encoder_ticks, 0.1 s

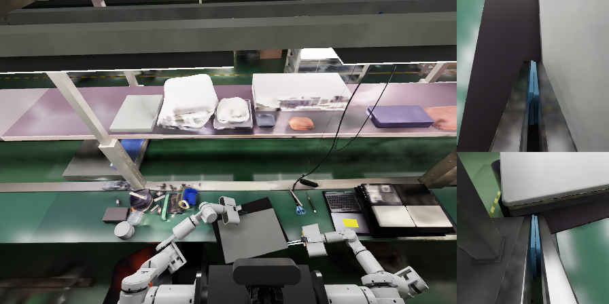R joints -89 45 71 -85 111 75 -101, 296 -248 6, -2 89 -45, 100 2 -1, 0. L joints -116 -91 143 -83 -42 54 30, 477 -2 26, 17 -73 -66, -98 -22 -1, 0. Camera -42 73 1251, 64 2 -77, 0 -100 -3
1032,2556,2861,1079,3310,2906,904,0,725,1015,3677,1108,1572,2668,2384,0

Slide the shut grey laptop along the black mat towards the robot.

999,2534,2874,1044,3325,2893,905,0,725,1015,3677,1108,1572,2668,2384,0
